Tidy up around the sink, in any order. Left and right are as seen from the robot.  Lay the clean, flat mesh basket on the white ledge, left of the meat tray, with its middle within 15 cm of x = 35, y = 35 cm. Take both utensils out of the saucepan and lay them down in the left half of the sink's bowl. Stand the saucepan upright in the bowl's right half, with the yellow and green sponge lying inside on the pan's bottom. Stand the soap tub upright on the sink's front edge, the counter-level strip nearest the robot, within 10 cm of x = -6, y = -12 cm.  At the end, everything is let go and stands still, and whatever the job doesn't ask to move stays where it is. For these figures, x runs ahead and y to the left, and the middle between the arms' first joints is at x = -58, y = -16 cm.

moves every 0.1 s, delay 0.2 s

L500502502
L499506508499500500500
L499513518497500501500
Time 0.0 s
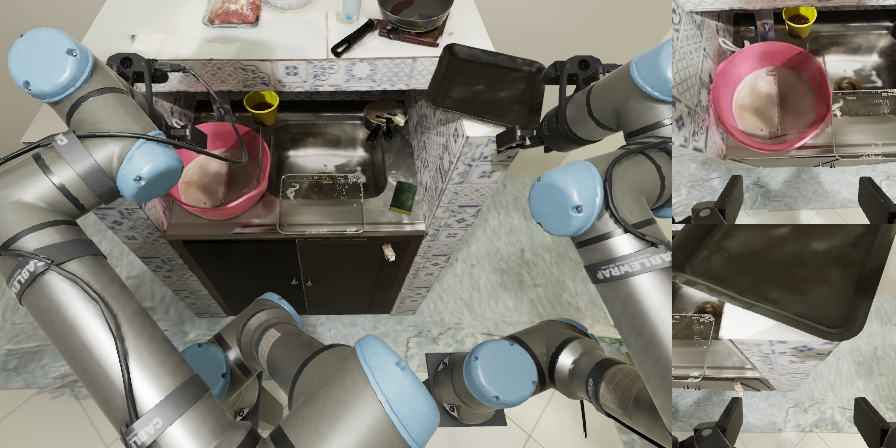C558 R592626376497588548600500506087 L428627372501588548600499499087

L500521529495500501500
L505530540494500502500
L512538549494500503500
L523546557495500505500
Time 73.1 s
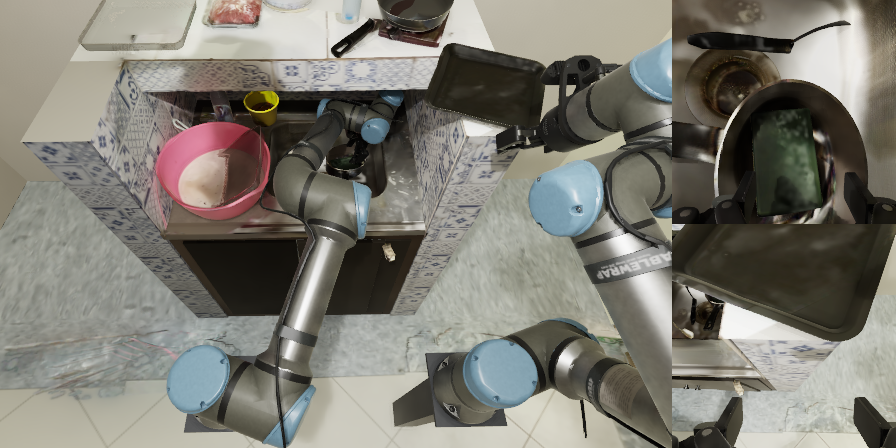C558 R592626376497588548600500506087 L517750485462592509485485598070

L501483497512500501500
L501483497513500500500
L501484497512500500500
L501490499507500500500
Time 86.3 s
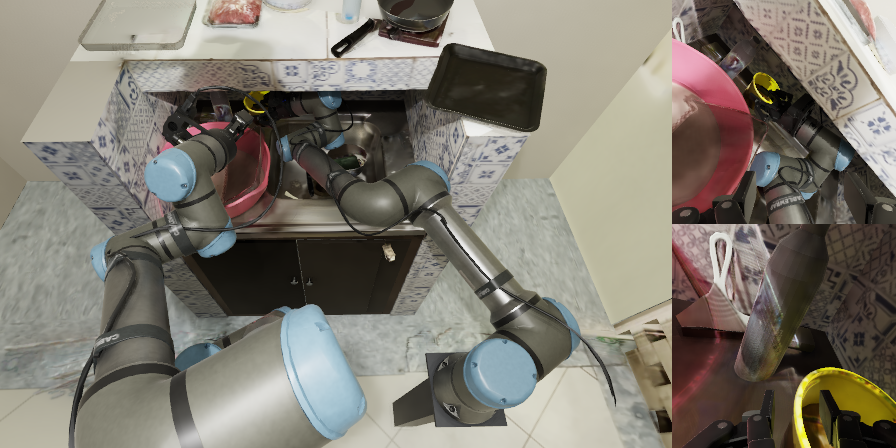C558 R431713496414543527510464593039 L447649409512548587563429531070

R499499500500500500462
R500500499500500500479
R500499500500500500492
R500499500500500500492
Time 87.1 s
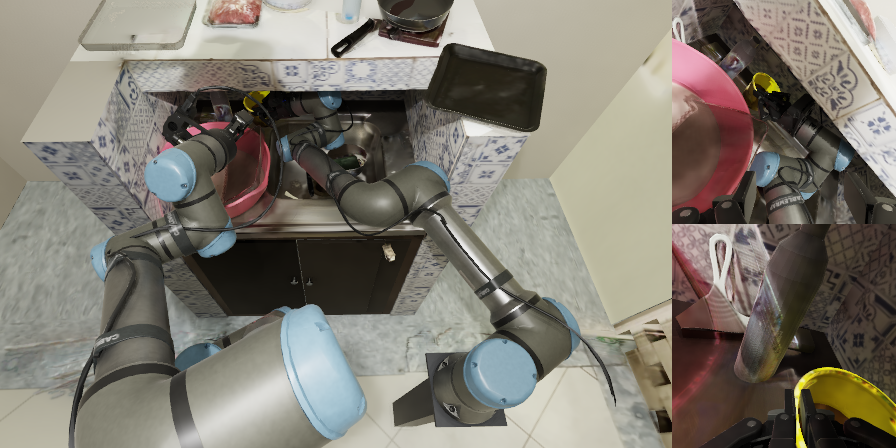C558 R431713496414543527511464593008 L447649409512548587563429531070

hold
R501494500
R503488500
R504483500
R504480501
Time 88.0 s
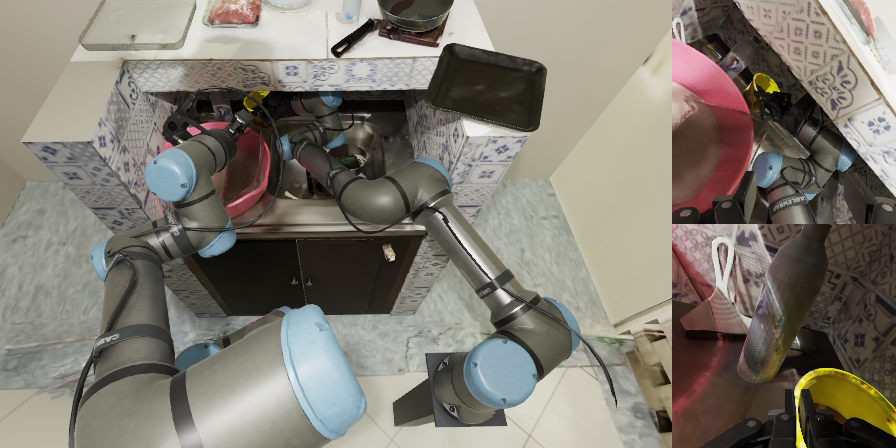C558 R431710495414544526510465593008 L447649409512548587563429531070

R500500500
hold
hold
hold
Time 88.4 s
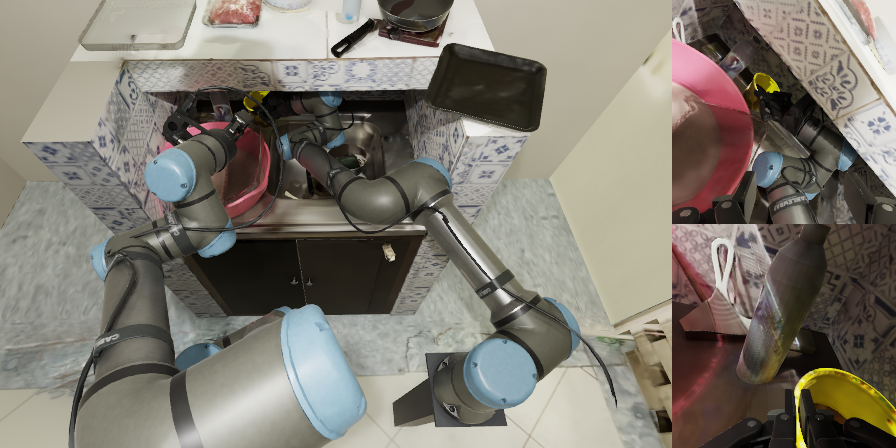C558 R431711495414544526510465593008 L447649409512548587563429531070

hold
R501495499500502500493
R501492498501503500493
R501488497501505501493
R500488497501504501493
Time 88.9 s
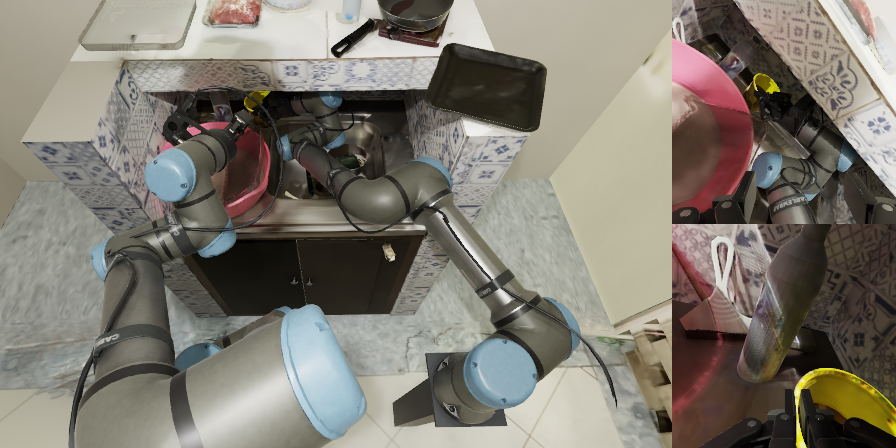C558 R432711495414544527511465593008 L447649409512548587563429531070

R500489496501505501493
R500489496501504501493
R500492497501503501493
R500495499
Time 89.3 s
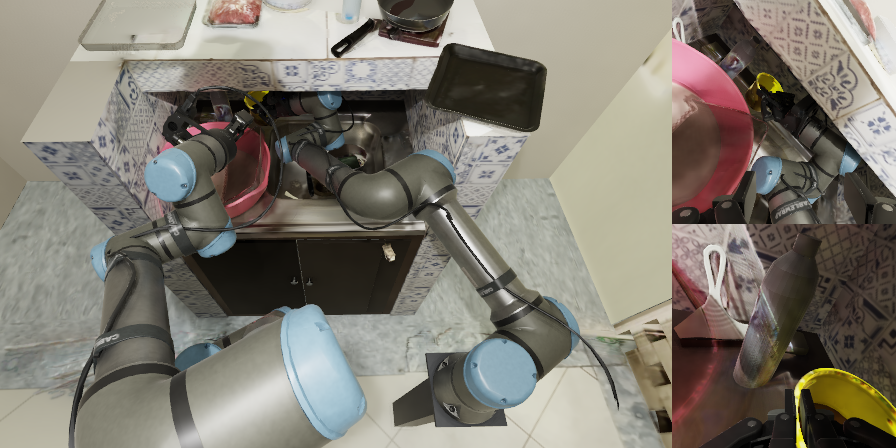C558 R432708494416543532517464592008 L447649409512548587563429531070

R499498500
R499498499
R499498500
hold
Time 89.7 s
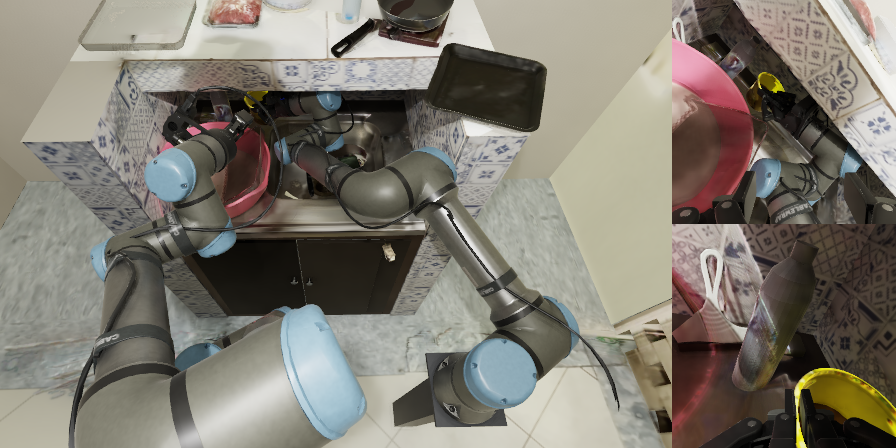C558 R432706494416542534519464591008 L447649409512548587563429531070

hold
hold
hold
hold
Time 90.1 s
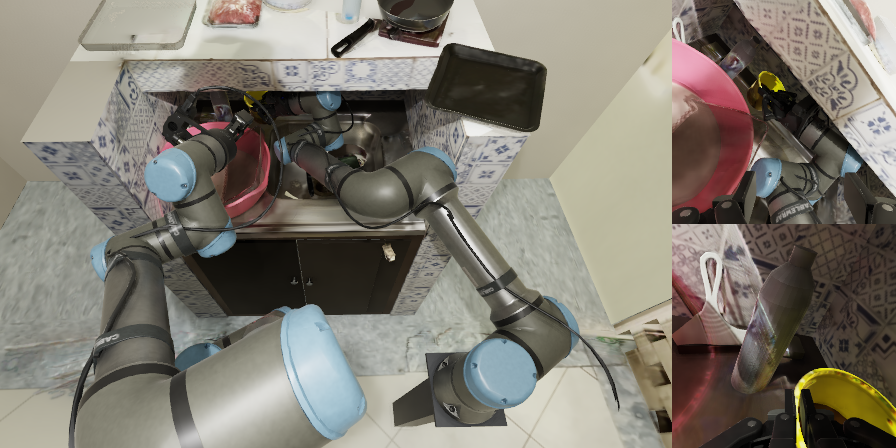C558 R432706494416542534519463591008 L447649409512548587563429531070

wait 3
R501502499
R503502498500501499493
R505501495500503499493
R508497493501504499493
R512496489501506500493
R517497486502507500493
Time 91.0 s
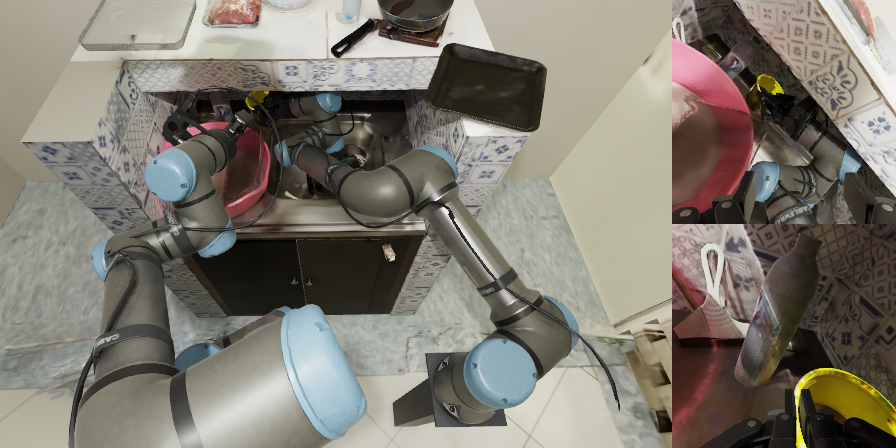C558 R433708493417543536520464591008 L447649409512548587563429531070

R521497481502508500493
R526495477502508499493
R531495472501509499493
R536493468501510500493
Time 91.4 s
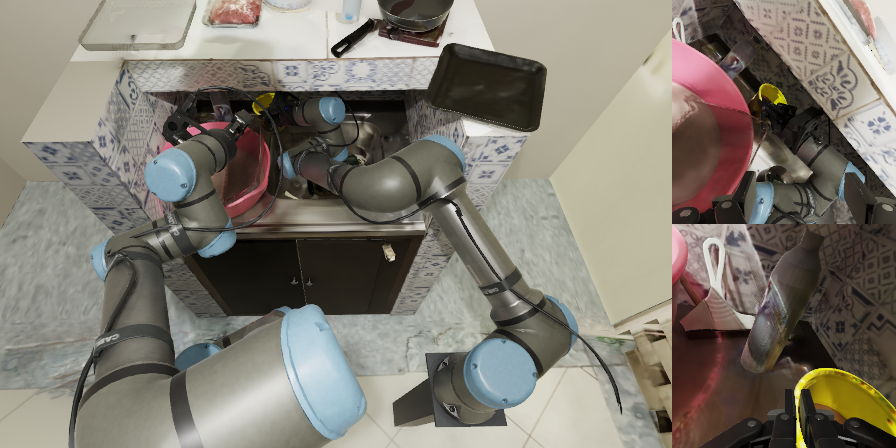C558 R440708487421543544528462588008 L447649409512548587563429531070

R541491464502510501493
R545491461502510501493
R548489458502510500493
R549488457502510500493
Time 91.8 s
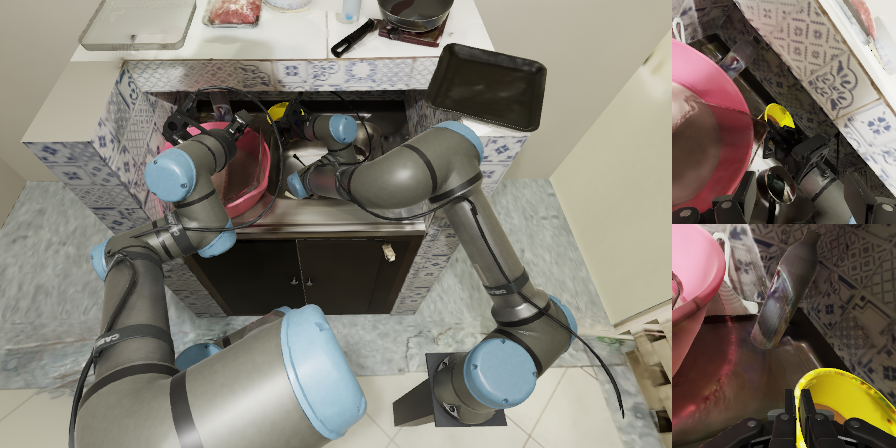C558 R453708474427543553538461584008 L447649409512548587563429531070

R550487456502509501493
R549487458502509501493
R547488460502508501493
R542489465502507501493
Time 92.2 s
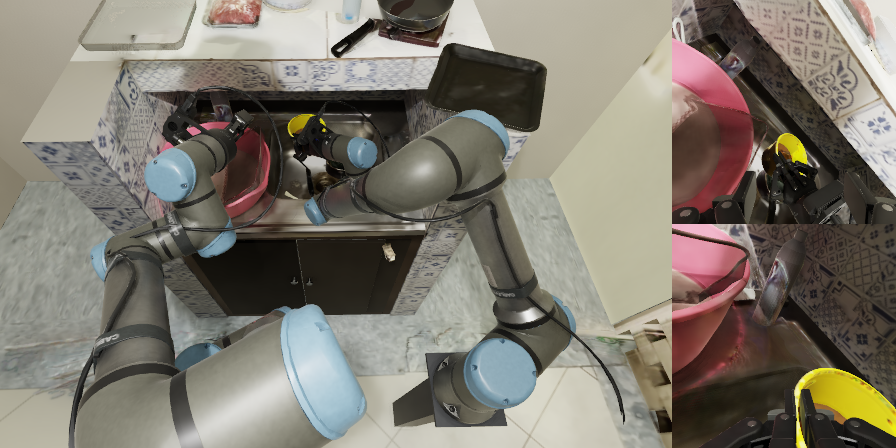C558 R471705458435542563548459578008 L447649409512548587563429531070

R535490471502505501493
R526491478501504501493
R516492487
R507495494
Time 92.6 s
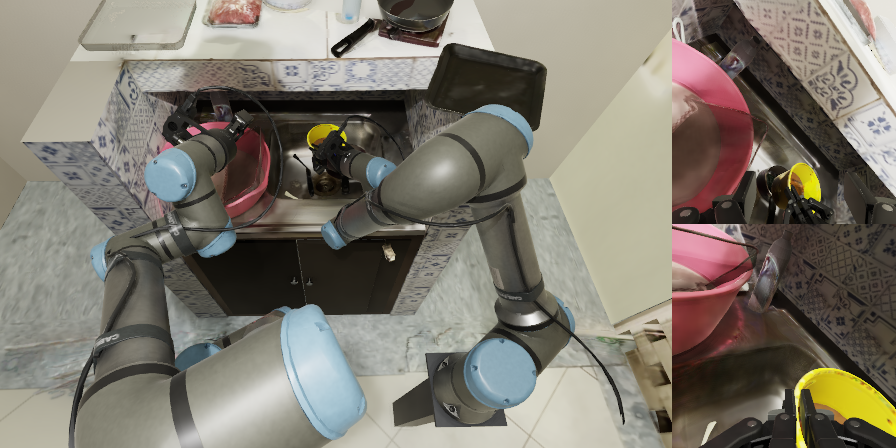C558 R486702446440541569555458573008 L447649409512548587563429531070

R502496499
R500497500
R500497501
R500497501
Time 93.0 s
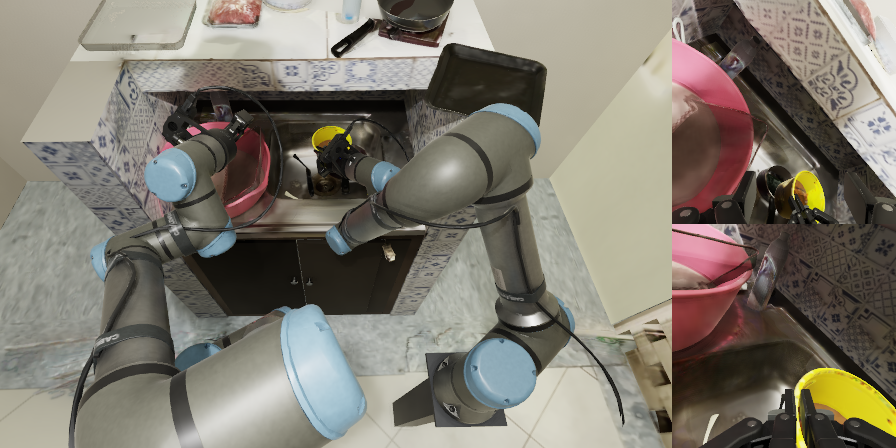C558 R489701443441540570556459572008 L447649409512548587563429531070

R500498501
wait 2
R498501496500501500493
R493506483499504500493
R487513465497507499493
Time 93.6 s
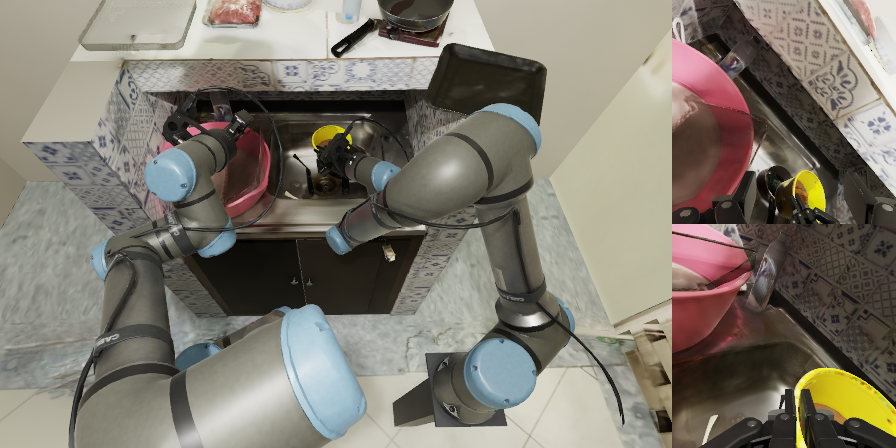C558 R489700443441540570556458572008 L447649409512548587563429531070

R484517449497510499493
R487516439498511499493
R493512435499512500493
R501506437500512500493
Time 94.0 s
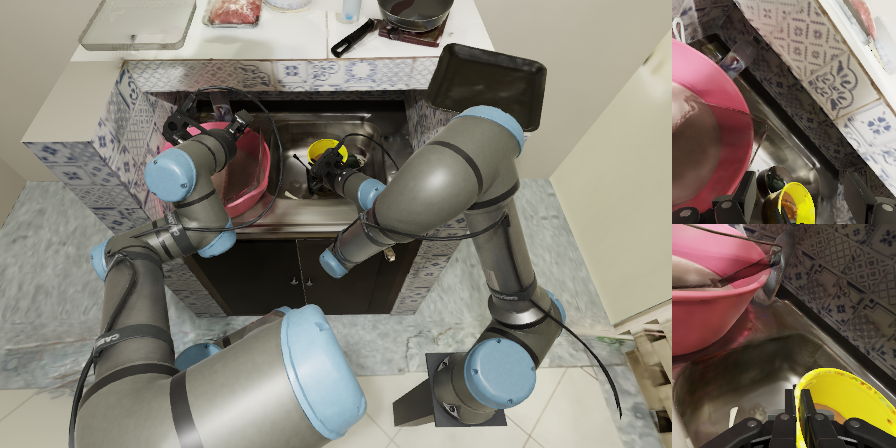C558 R484705430448542574562460567008 L447649409512548587563429531070

R506501445502511501493
R509497456503508501493
R507497473502505501493
R504498488
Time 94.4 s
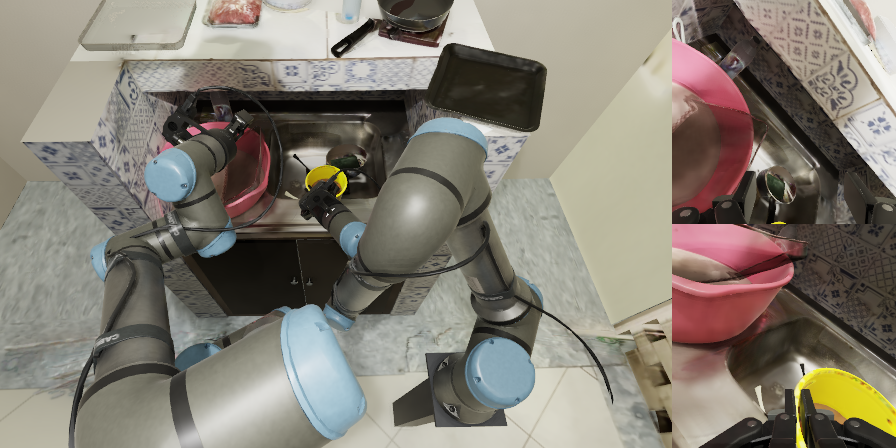C558 R484707409459542581571459557008 L447649409512548587563429531070

R501500497
hold
hold
hold
